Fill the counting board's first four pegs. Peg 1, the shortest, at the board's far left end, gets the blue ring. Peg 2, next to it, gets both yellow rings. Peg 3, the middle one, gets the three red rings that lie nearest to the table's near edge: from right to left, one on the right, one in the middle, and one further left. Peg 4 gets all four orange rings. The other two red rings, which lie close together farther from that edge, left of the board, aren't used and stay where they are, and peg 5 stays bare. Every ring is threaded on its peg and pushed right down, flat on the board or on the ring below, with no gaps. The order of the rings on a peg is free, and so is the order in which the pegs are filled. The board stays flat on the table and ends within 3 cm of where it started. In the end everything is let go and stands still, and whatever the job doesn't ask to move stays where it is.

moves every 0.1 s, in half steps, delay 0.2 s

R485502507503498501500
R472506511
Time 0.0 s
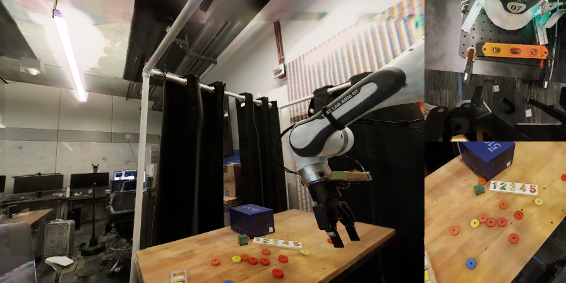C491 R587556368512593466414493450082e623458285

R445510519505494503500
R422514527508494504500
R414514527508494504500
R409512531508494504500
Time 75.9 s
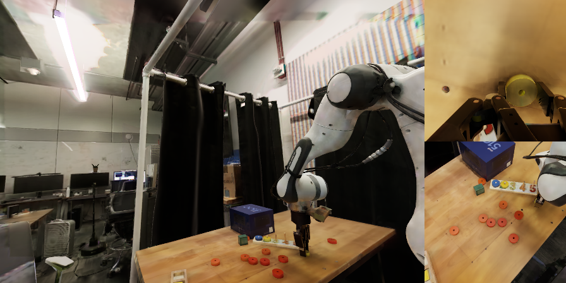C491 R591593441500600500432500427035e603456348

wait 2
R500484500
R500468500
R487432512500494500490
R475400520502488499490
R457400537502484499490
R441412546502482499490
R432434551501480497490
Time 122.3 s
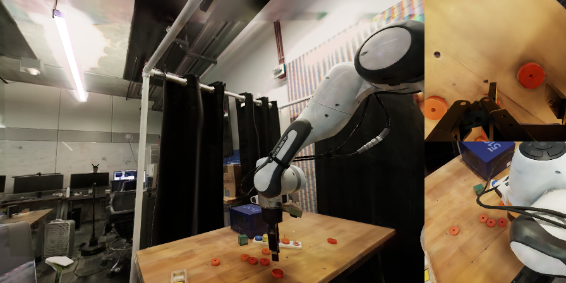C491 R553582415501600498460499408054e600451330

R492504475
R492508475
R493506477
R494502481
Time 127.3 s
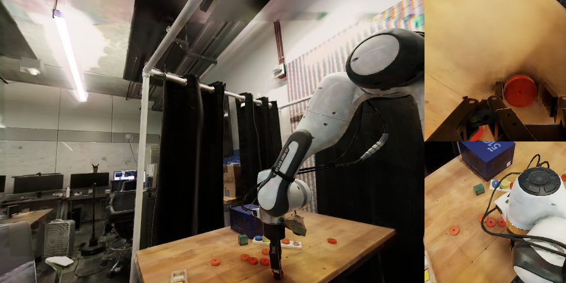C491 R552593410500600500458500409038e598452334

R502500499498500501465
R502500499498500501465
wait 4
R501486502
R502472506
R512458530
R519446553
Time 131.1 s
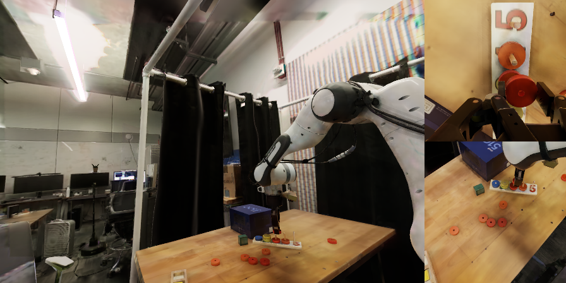C491 R573580464501600500458500409036e597461359

R492500509
R492498507
R491496505
R493496504
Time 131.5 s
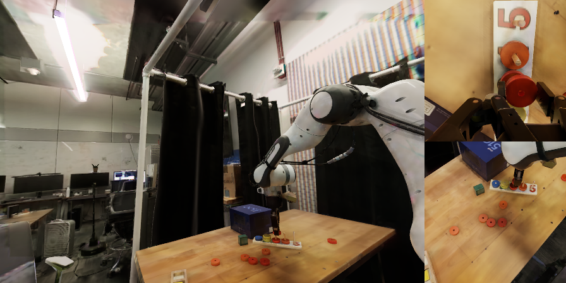C491 R573581465501600500458500409036e597462361

R492498502
R494500500
R496502499
R495502497
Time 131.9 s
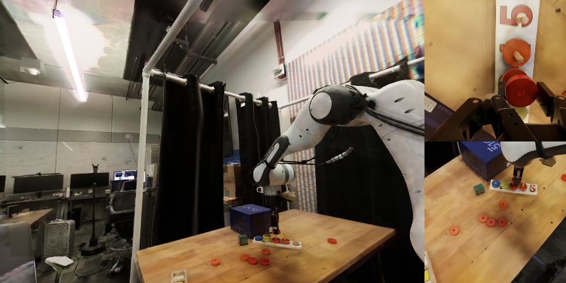C491 R573580466500600499458500409036e597463361

R497500499
hold
hold
hold
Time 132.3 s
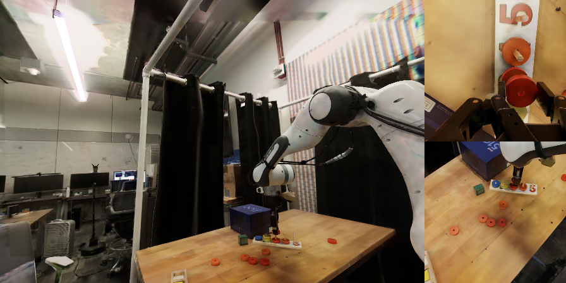C491 R572581466500600499458499409036e597463361

hold
R499504503
R497510505
R498512507
R498510507
R498508507
R500504506
R499502504
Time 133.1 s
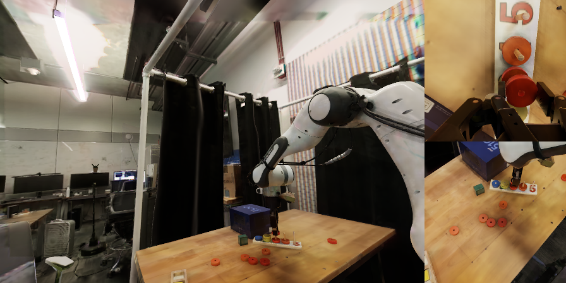C491 R572582466500600499459499409036e596463362

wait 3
R499504503
R499508504
R499512504
R499514504
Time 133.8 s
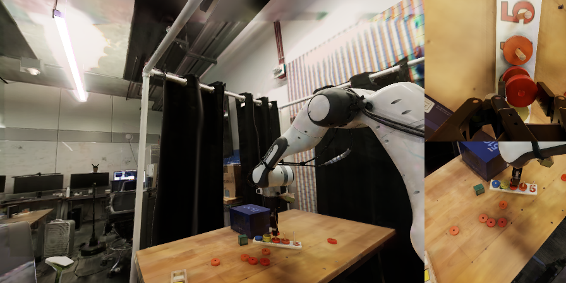C491 R572582466500600499459499409036e596464363

R501516502
R500518500
R499516498
R501518497
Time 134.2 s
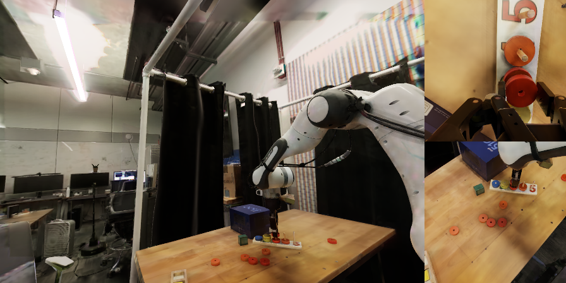C491 R572584467500600499459499409036e596464364

R501518497
R501516496
R501512496
R501506496
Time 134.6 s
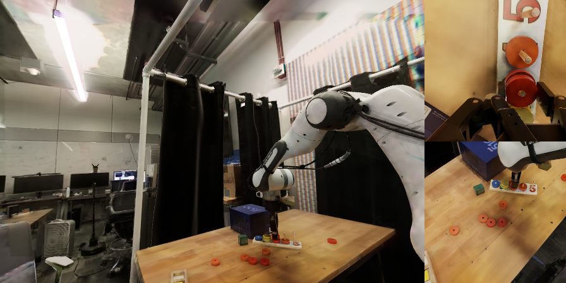C491 R572586467500600499459499409036e596465365

R501504496
R501502496
R501502496
R501504496
R500504494
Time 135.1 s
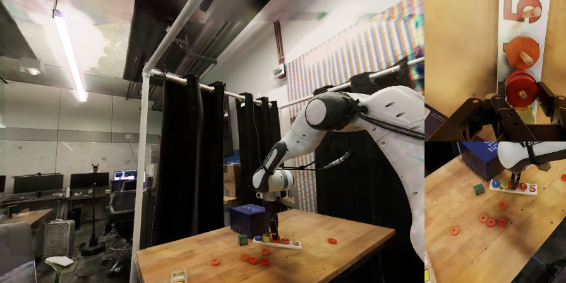C491 R572587467500600499459499409036e596465365

R502502493
R502502493
R502502493
R502502493
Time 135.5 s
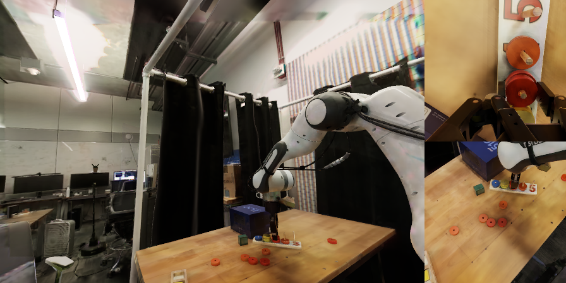C491 R572587467500600499459499409036e596465365

R502502493
R502502493
R502502493
R502502493
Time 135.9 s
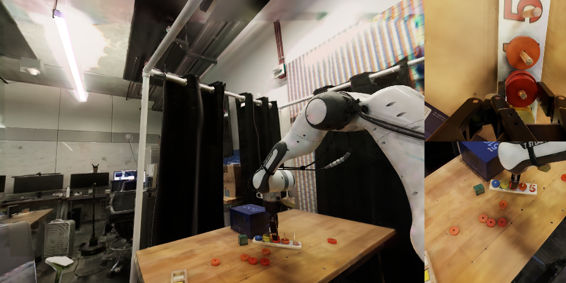C491 R572587467500600500458500409036e596465365

R502502493
R500502494
R501502496
R501502496
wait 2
R499502498500500500519
R499502498500500500519
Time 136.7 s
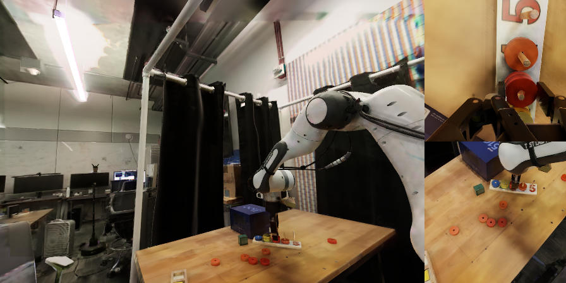C491 R572587467500600500458500409036e596465364

R499502498500500500519
R499496504502500499511
R497486516
R495484518
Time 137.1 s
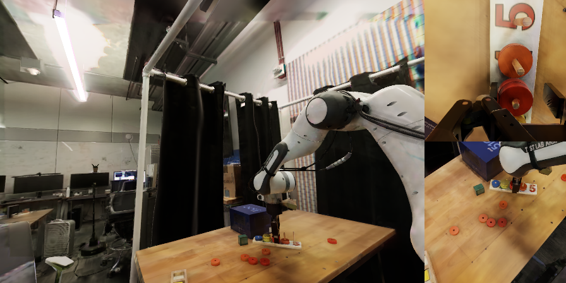C491 R572589464500600498458498409053e596465364

R495484518
R497486516
R499490511
R501496504
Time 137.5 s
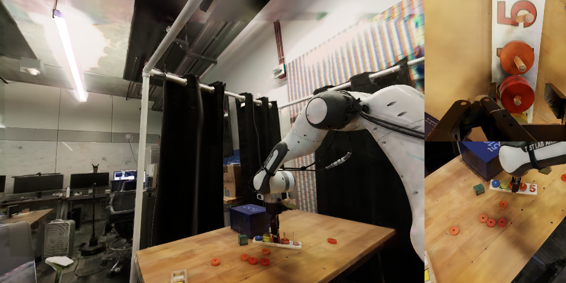C491 R572588466500600499458499409054e596465364

hold
R504502499
R504488499
R504472499
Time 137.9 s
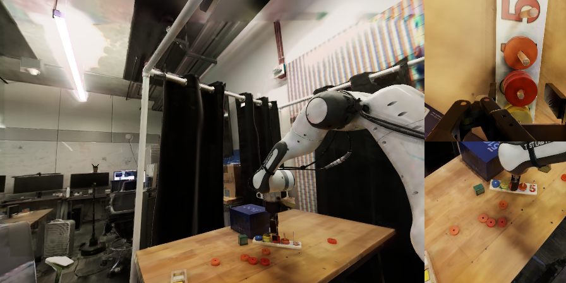C491 R571587467500600500458500409054e596465364

R522440497
R540410494
R568418489
R590438486
R604464484
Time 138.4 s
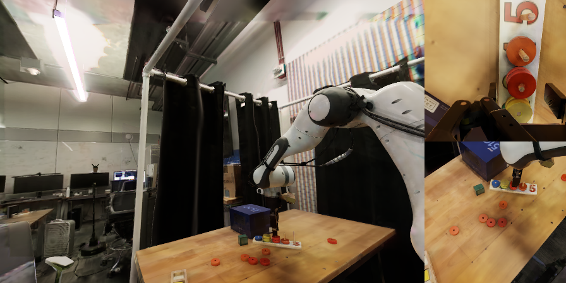C491 R573580468500600501457501410054e597463362

R583488482496494499500
R579502479494494500500
R579508477494494502500
R589510476496494501500
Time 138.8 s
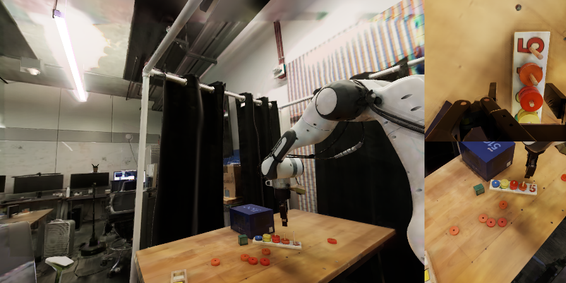C491 R586573468500600502456502410054e601460358

R572508477496494501500
R575506478
R576504480
R586504481
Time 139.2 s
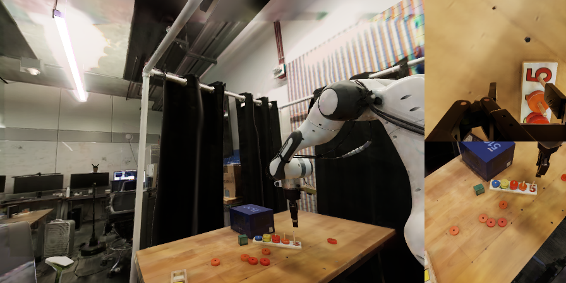C491 R598574467501600500457501410054e603460357

R568504483
R572506483
R575506485501496504500
R584508486501496504500
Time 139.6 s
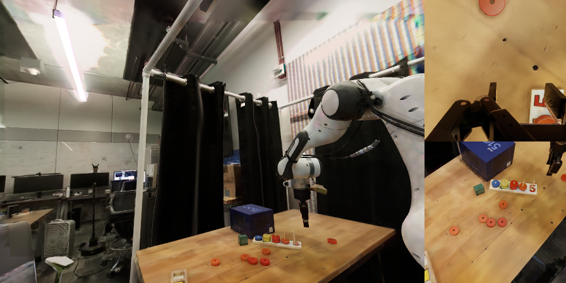C491 R610575466502600499457500410054e606460357

R565506488502496506500
R565510488502496506500
R562514489502496506500
R560518492501496504500
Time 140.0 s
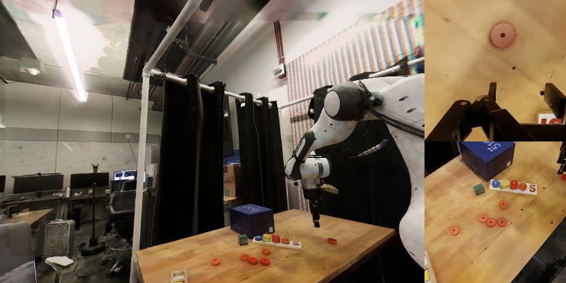C491 R622575465502600499457500410054e608460357

R550518493501496504500
R539524496501496504500
R529530499501494504500
R523534501501494504500
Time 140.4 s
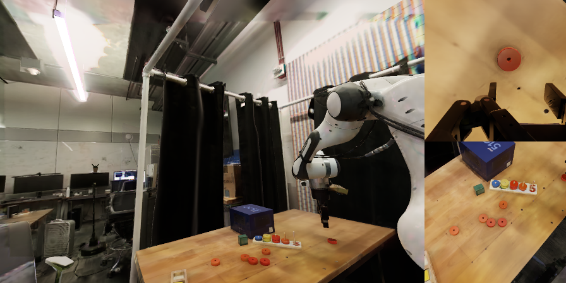C491 R631576463502600499457500410054e610460357

R521534502501496504500
R520532502
R515528502
R509528503
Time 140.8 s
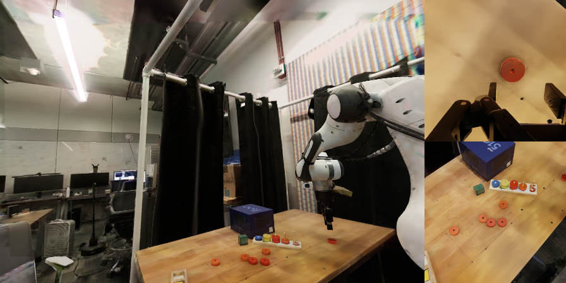C491 R635578463502600499457500410054e611460358

R507528502501496504500
R505530503501496504500
R504526501501496504500
R504522501
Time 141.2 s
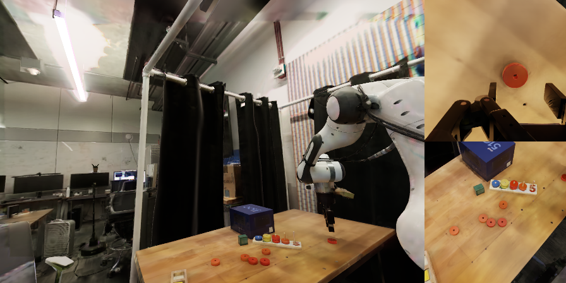C491 R636580463502600499457500410054e612461359

R504518501
R503514501
R503514501
R504512501
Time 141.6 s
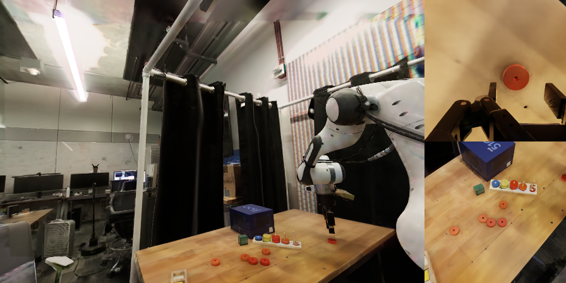C491 R636582463502600499457500410054e612462360

R502508499
R500504500
hold
R496498501
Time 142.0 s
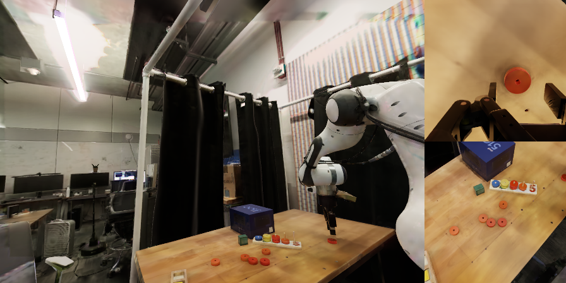C491 R637584463500600499458500409054e612462361

R496498501
hold
hold
hold
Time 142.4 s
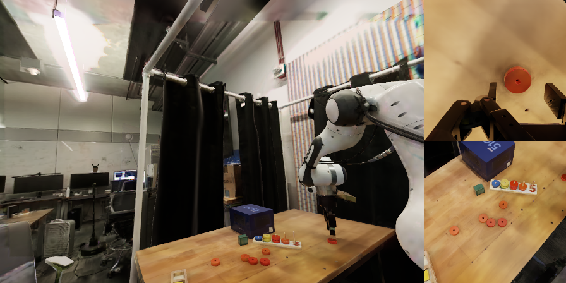C491 R636584463500600500459500409054e612462361

hold
R500508500
R497518499
R496530499
R496536499
R497538499
R497530499
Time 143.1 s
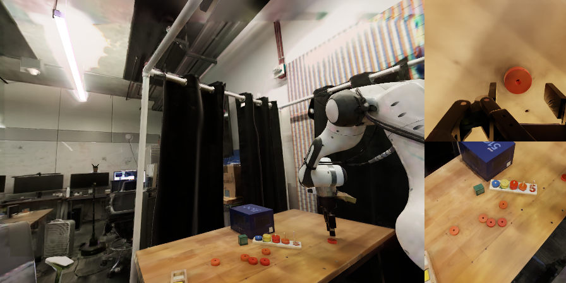C491 R636585463500600500459500409054e612462362

R500526500
R500522500
R500522500
R500518500
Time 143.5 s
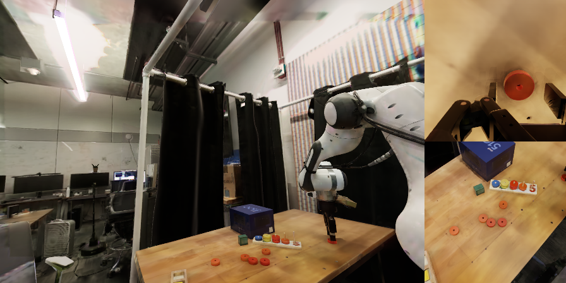C491 R636590463500600500459500409054e612464363

R500516500
R500516500
R500512500
R500508500
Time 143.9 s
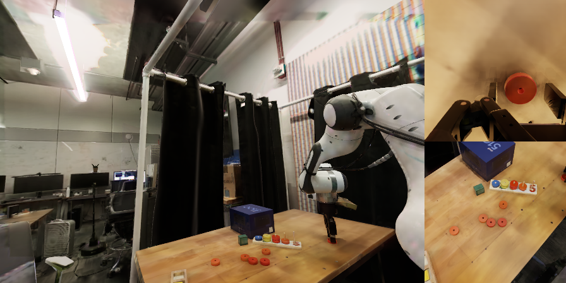C491 R636592463500600500458500409054e612464364

R500506500
R500504500
R500504500
hold
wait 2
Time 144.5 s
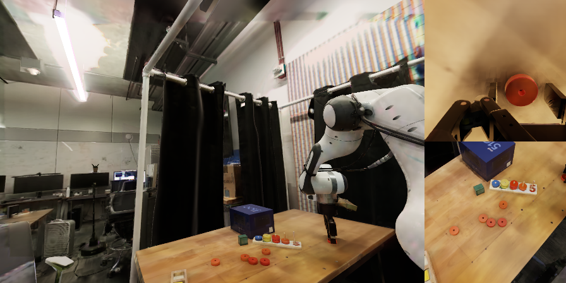C491 R636593463500600500458500409054e612465365

hold
hold
hold
R500500500500500500460
R500500500500500500460
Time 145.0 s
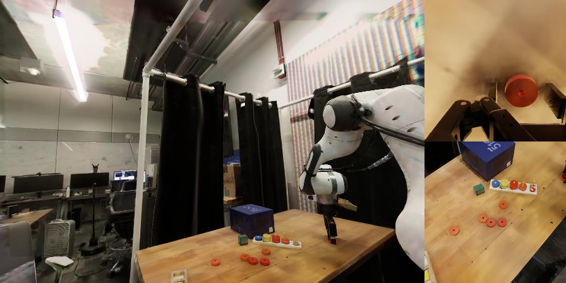C491 R636593463500600500459500409054e612465365

R500500500500500500460
R500500500500500500460
R500500500500500500464
R500500500500500500464
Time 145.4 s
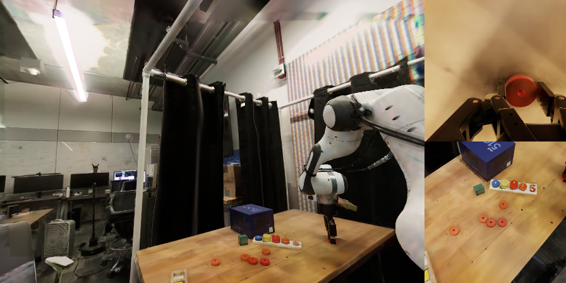C491 R636593463500600500459500409036e612465365

R500500500500500500464
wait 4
R497484499
R497470499
R474440498
R449410497
R422410493
R406420488
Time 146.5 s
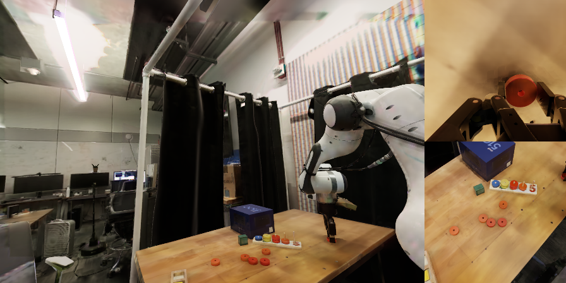C491 R635591464500600501459500409036e612464364

R402438483
R431462480494502495490
R436472476494504495490
R435476474494504494490
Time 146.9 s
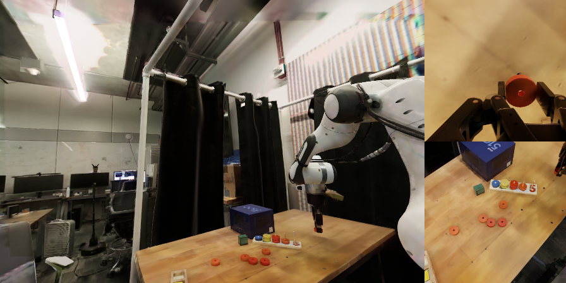C491 R621580465498600502460501408036e609461359

R425474475496504493490
R440474475496504493490
R435472474496504493490
R433470475496504493490
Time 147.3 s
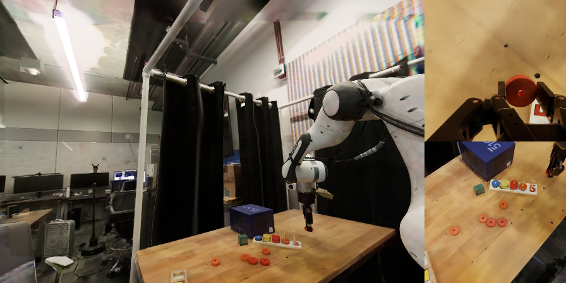C491 R610579465497600501460500408036e607460357

R425468475496504493490
R440472477496504493490
R438472477496504493490
R435472481496504493490
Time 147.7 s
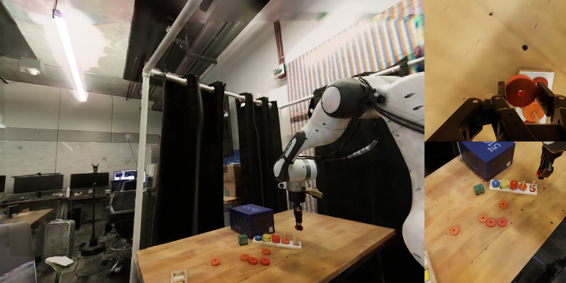C491 R598576464497600501460500408036e604459356

R427470481496504493490
R443472485498504492490
R443482493498504492490
R447490498498504492490
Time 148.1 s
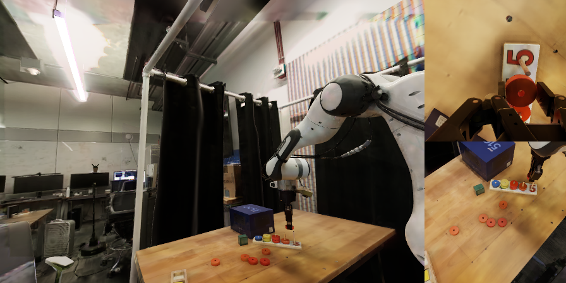C491 R586575462497600501460500408036e602458354

R449496504496504493490
R460498506496504493490
R474510512495504491490
R486518517497504490490
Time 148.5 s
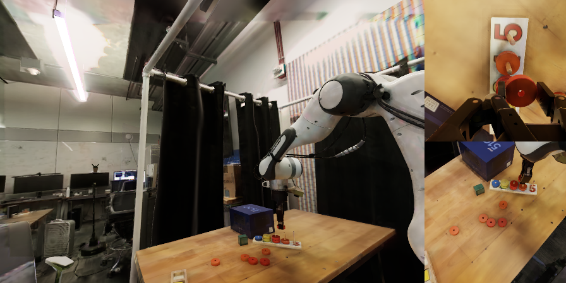C491 R576574462496600501460500408036e600458354

R493522517497504490490
R495522518498504492490
R494518521498502492490
R496512520500502492490
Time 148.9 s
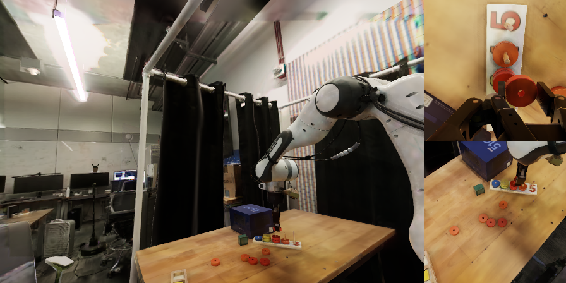C491 R573576462497600500460499408036e598460356

R496512520500502494490
R498512520500504494490
R500514521502504493490
R500510519502504493490
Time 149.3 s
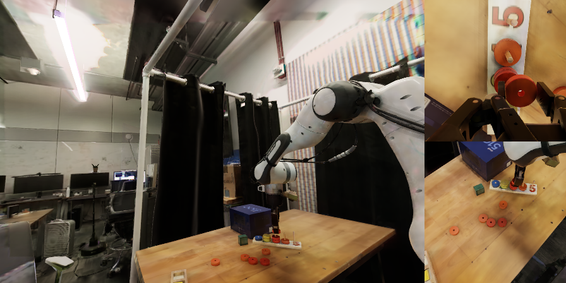C491 R572579464497600499460498408036e598461359

R501506516502504493490
R502500514500504494490
R502498512500504494490
R502496512500502494490
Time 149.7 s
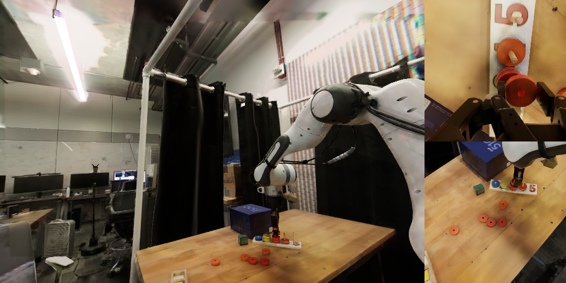C491 R572581464497600499460498408036e597462360

R503498510500502494490
R502498508500502494490
hold
hold
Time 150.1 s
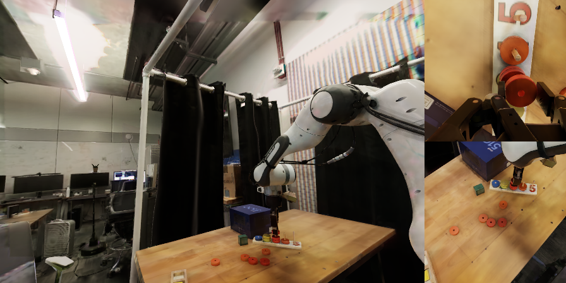C491 R572580466498600500459499409036e597462361

R503500497
R505498496
R505498496
hold
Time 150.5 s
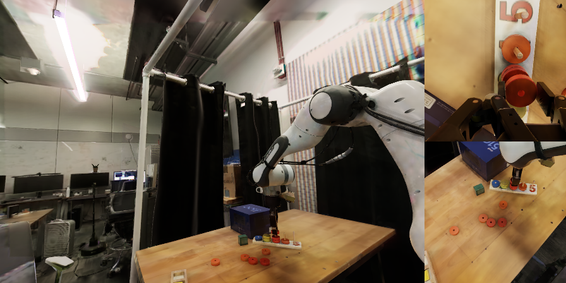C491 R572580466500600500459500409036e597463361

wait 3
R499504503
R497508505
R498510507
R498510507
R498508507
R498506507
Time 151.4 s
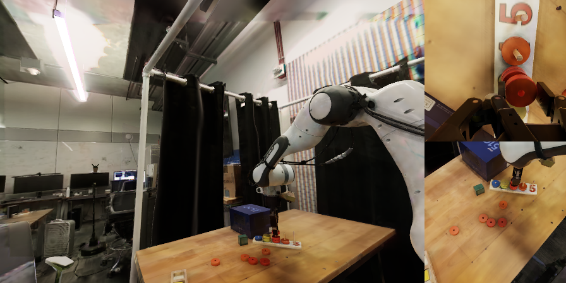C491 R572581466500600499459500409036e597463361

R498504507
R500504506
R499502504
R499502504
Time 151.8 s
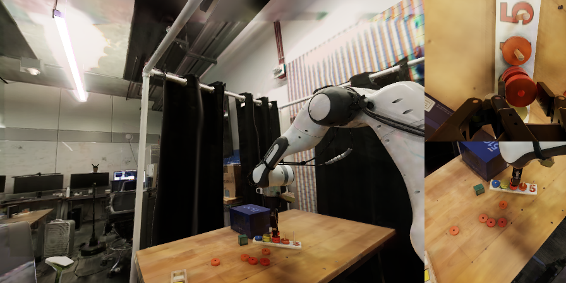C491 R572581466500600499459499409036e597463362

hold
hold
hold
hold
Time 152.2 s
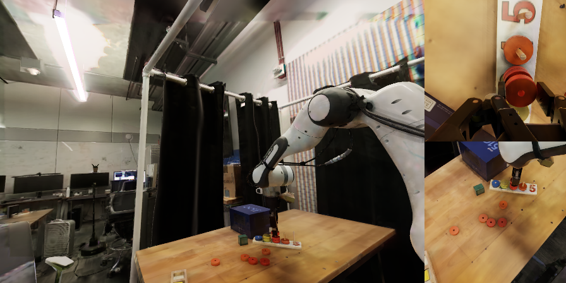C491 R572582467500600499459500409036e596464363

R500504500
R501506502
R500510500
R500514500
R499514498
R501514496
R500510494
R500506494
